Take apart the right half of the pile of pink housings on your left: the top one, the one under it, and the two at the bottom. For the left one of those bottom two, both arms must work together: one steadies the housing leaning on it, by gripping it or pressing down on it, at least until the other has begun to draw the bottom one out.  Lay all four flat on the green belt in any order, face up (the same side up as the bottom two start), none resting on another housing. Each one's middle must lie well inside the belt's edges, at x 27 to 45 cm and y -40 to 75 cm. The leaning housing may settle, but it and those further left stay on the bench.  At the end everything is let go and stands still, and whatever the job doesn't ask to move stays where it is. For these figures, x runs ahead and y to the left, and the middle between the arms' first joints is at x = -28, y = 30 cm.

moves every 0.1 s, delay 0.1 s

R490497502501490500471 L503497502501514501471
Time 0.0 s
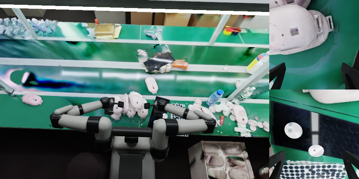C560 R551806370501600499503501600084e603717316 L460805374500600498494498400083e403716322

R484495505502481499470 L507495503503529502471
R478493507503472498482 L506494503503536503482
R477492508503467498500 L502494505504535503500
R480493507503466497500e491484507 L501495504504535503500e504482494
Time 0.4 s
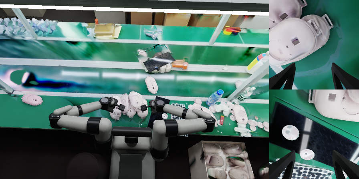C560 R541803371502600502463499593059e601714318 L462803375497600504448502415058e404711321

R483493508504467497500e490483507 L502496502503535504500e505483496
R484492510505467498500 L503493507505535504500
R484491512505466498500 L508491508505537502500
R485494507504466497500 L507495504504537502500
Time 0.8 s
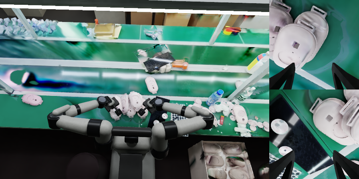C560 R533801373502600508423496564059e599711321 L463801376496599511413502451058e405707320

R484494507504467497500 L505495505504536503500
R483494508504467498500 L509494505504536502500
R483494509504466498500 L511493506504536502500
R481495509504466498500 L507496504502521501500
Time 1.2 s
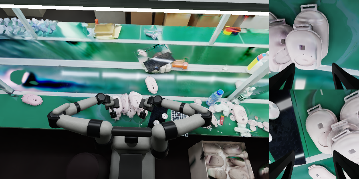C560 R527799374500599512403497526059e596710325 L465800378499599517400500493058e406707321

R478494509504467498500 L505498501500507500500
R474499509504466499500 L503500499
R471503509504466499500 L503499499
R482514506502479499500e484510521 L503499499
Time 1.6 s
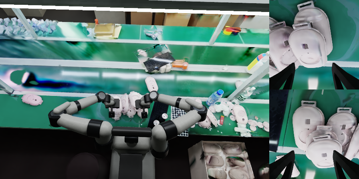C560 R517798378495598517403500475059e592712333 L465799379499598517400500499058e406707322

R492523503500492500500 L503499499
R501518501 L502500499
R502509501
R500502501
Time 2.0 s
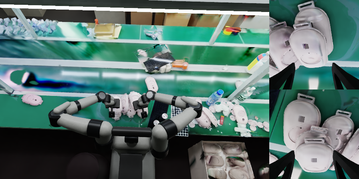C560 R516803378495599516404500471059e589715336 L465799379500599517400500499058e406707322

R500501502
R501501502
R501501502
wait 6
R500510502
R499519503501499500500
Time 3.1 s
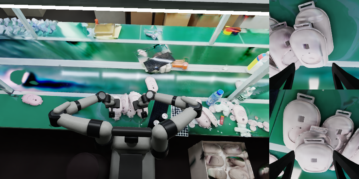C560 R516804379495598517404500471059e589716337 L466799379500599517400500500058e406707322

R499525501
R498525498
R498519499
R498514498
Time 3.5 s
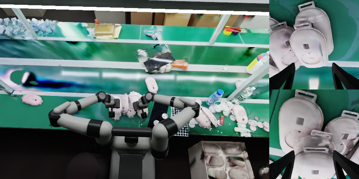C560 R516813381495598518405501470059e588720339 L466799379500599517400500500058e406707322

R499507497
R500503498
R500501498500499500460
R500501498500499500460
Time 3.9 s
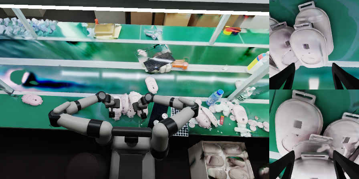C560 R516814381494598518405500470041e587722339 L466799379500599517400500500058e406707322

R500501498500500500460
R501501498499500500465
R501501498499500500465
R500501498500500500465
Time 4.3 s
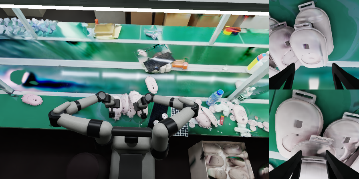C560 R516814381495598518405500470036e588721339 L466799379500599517400500500058e406707322

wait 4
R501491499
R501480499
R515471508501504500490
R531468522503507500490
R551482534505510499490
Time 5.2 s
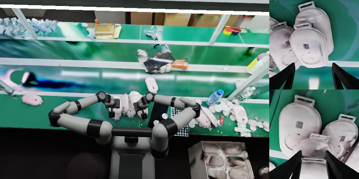C560 R520807381494598518404499473028e590718336 L466799379500599517400500500058e406707322

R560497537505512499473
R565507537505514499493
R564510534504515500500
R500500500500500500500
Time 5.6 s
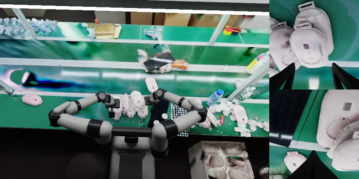C560 R544809393499597523401501490000e594715330 L466799379500599517400500500058e406707322

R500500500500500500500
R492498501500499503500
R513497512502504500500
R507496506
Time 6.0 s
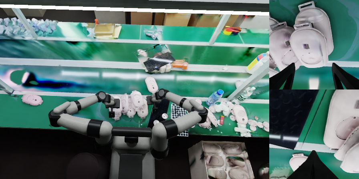C560 R545810393499598522400501491000e595715329 L466799379500599517400500500058e406707322

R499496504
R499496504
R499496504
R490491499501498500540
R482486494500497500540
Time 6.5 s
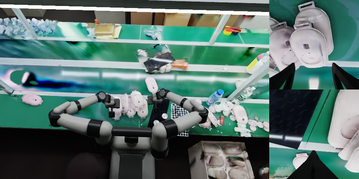C560 R544810392499597523401501490008e595714329 L466799379500599517400500500058e406707322

R466478484499493500540
R455471478498490499531
R447476474497489500518
R449484475497490500508
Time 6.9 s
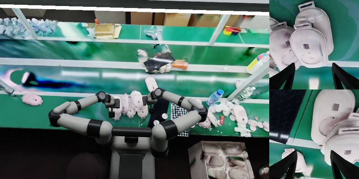C560 R528800386497598521402502480058e593712331 L466799379500599517400500500058e406707322

R471504485498494500500
R488518494
R500515500
R501508498
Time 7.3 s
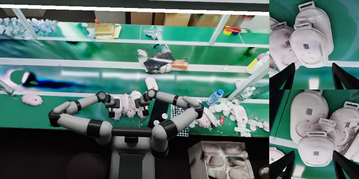C560 R521803382497598519403502474059e590714335 L466799379500599517400500500058e406707322

hold
hold
hold
R496509500
R493518499499498501500
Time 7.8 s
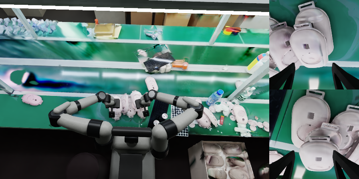C560 R520805383496598520403501474059e590716336 L466799379500599517400500500058e406707322

R493524497498497501500
R494525495
R496518497
R497514498
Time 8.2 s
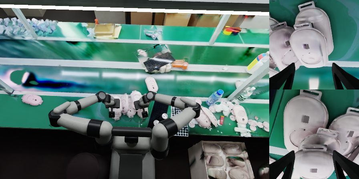C560 R518812382495598518404500472059e589720338 L466799379500599517400500500058e406707322

R500507500
R500504499
R500502499500500500460
R500502499500500500460
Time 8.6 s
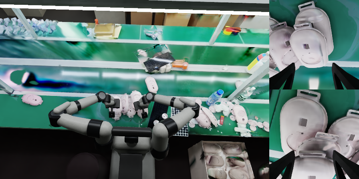C560 R518813382495598518404500472046e588721339 L466799379500599517400500500058e406707322

R500501499500500500460
R500501499499500500465
R500501499499500500465
R500501499500500500465
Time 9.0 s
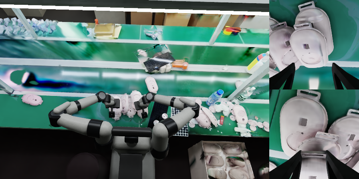C560 R518814382495598518404500472036e588722339 L466799379500599517400500500058e406707322

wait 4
R500501499499500500514
R501501499499500500513
R500501499500500500513
hold
R500498501
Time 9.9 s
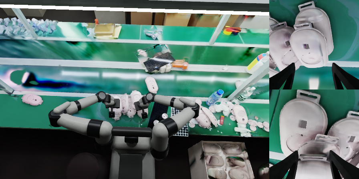C560 R518814381495598517404500472048e588722339 L466799379500599517400500500058e406707322

R501498502
R501499502
R501502501
R500504500
R500503500
R500502499
R499501499500500500460
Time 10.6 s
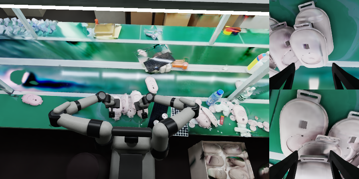C560 R518815382495598518404500472048e588722339 L466799379500599517400500500058e406707322

R499501499500500500460
R499501499500500500464
R499501499500500500465
R499500500500500500465
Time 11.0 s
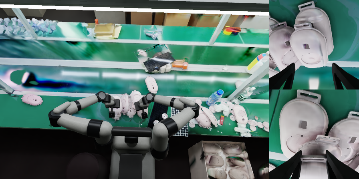C560 R518815382495598518404500472036e588721338 L466799379500599517400500500058e406707322

R500501499
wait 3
R500490500
R500480500
R515472508501504500490
R531468519503506500490
R551482530504510499490
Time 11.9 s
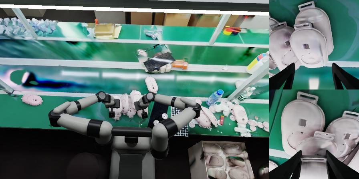C560 R521808382495598518403500474036e590718336 L466799379500599517400500500058e406707322

R561497534503512500490
R566508535504514499490
R566510534504515499490
R562510533504515500490
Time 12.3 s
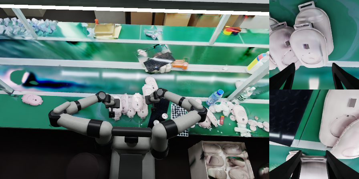C560 R548810396500597524400501494036e595715330 L466799379500599517400500500058e406707322

R563509534505516500490
R563509533505516500490
R563510532505516500490
R563509534505516500490 L513501500
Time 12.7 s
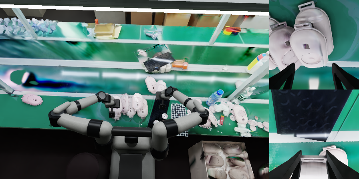C560 R569814407505596529401501513036e597718329 L466799379500599517400500500058e407707323

R562509533505515500490 L526502500
R560510532504513500490 L550504500
R553512531503510500490 L566505497
R545519527502508500490 L577506496
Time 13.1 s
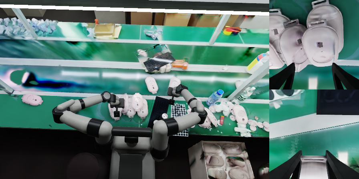C560 R596818419512594533405501532036e595725332 L481800380499598518400499498058e411712332

R537525522502507501490 L578506496
R515529511501503502490 L573512496
R500528503 L566517499
R494518502 L540524498
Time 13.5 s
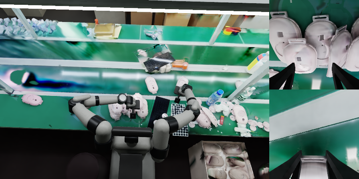C560 R607829423515593533407501537036e591733338 L510804378500599517400500499058e423724347

R496509505 L516528499
R502500504 L498520500
R500500500500500500490 L500500500500500500500
R500500500 L500500500500500500500
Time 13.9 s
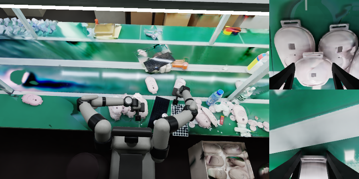C560 R605832423514593533407501537036e590736339 L513812376500599516400500500058e429731351

L499502501
L496504502
L498502500
hold
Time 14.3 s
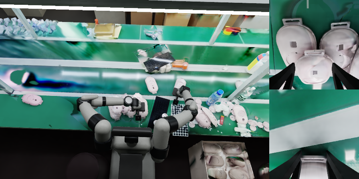C560 R605832423514593533407502536036e590736339 L513811377500599517400500500058e429731351

L499502500
R499499500500500501519 L498511501
R500498500500500501519 L498520502501499500500
R500483498500500500518 L498524502
R498468497500500500505 L500522501
R502457497 L501516502
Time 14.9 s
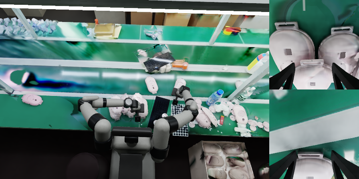C560 R601829422512594531406500534054e591733338 L513819377500598517400500500058e430734352

R511452499502502499500 L500513501
R511469499 L501506501
R507487499 L501502501
R504498499 L501500501501500500460
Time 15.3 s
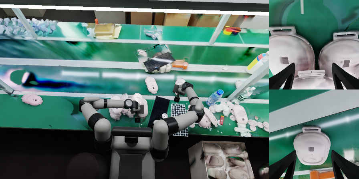C560 R604816422513593533407500536054e595726334 L512822377500599517400500500058e431736352

R502500499 L501500502501500500460
L500500501500500500460
R502500499 L500500501500500500464
L500500500500500500465
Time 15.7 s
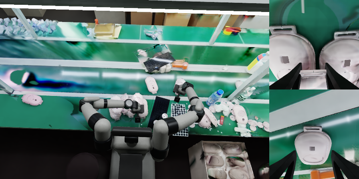C560 R604816422513593533407501536054e595725334 L513822378500598518400500500037e431736352

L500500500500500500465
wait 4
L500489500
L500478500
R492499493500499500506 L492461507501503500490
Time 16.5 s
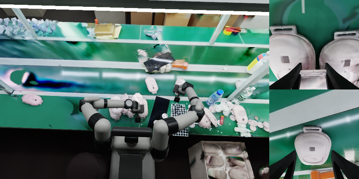C560 R604817422513593533407501536054e595725333 L513820377500599517400500500037e429733351

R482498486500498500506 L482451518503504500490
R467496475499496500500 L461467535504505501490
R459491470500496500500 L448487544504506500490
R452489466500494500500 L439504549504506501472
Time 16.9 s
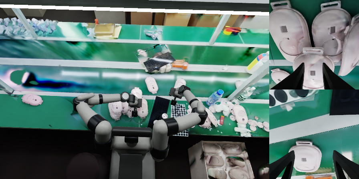C560 R590818411511594531405501531059e598721328 L504806389504598521400502510008e424724349

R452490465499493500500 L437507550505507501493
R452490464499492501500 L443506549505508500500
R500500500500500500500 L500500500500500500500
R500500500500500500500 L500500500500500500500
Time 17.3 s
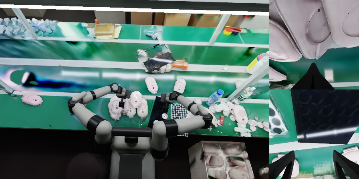C560 R576816401508595530403501525059e600716322 L487808404505596527401500515000e421722346

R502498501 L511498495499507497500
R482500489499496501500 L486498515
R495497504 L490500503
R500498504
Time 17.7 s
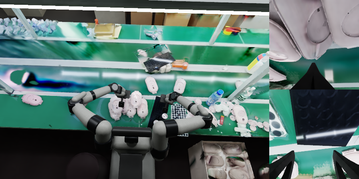C560 R573817398507595529403500523059e600716322 L487808406507596527402502518000e421722346

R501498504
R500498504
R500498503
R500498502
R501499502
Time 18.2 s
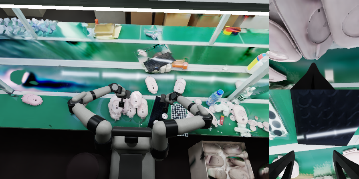C560 R574817399508595529403500523059e600716322 L487808406507596527402502519000e420722346

hold
hold
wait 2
L509497493499498500540
L518495485498497500540
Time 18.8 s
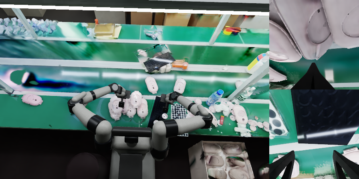C560 R574817399508595530403501524059e600716322 L487808405505596527402500518008e421722346

L537492470494495500540
L548490462492493501531
L556495457492494500518
L553501459493494500508
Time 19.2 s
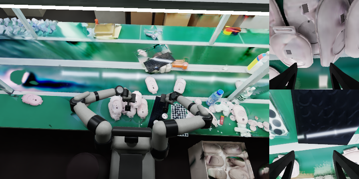C560 R574817399508595530403501524059e600716322 L502805391501598520400500509058e424723349

L530515475495496500500
L514524488497499499500
L501519498
L499509502
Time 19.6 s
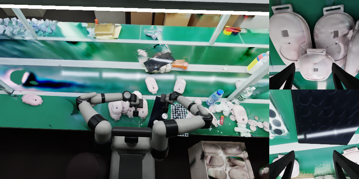C560 R574817399508595530403501524059e600716322 L509812384499599515400498505058e429727352

L502500501
L503499502
L503499502
L503499502
L502499501
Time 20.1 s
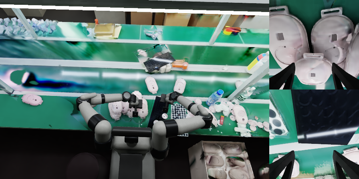C560 R574817399508595530403501524059e600716322 L509812384500599515400499505058e429728352

hold
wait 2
L500509502499500500500
L499517504
L498522504498501500500
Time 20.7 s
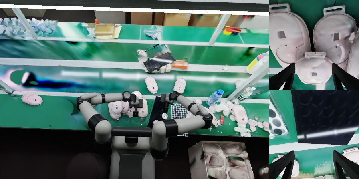C560 R574817399508595530403501524059e600716322 L509814386500599515400500504058e430729352

L499522501
L500517499
L500512498
L499507497
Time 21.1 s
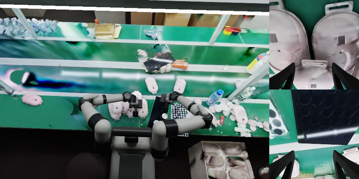C560 R574817399508595530403501524059e600716322 L510820387501599514400500505058e431733353

L498505498
L498503498500501501460
L498503498500501501460
L498503498500501501460
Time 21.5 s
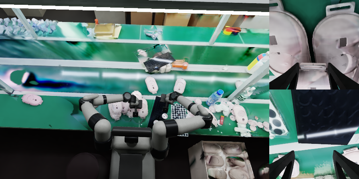C560 R574817399508595530403501524059e600716322 L509821386501599514400500505036e431733353

L499502499500501500465
L499502499499500500465
L499502498499500500465
L499501498
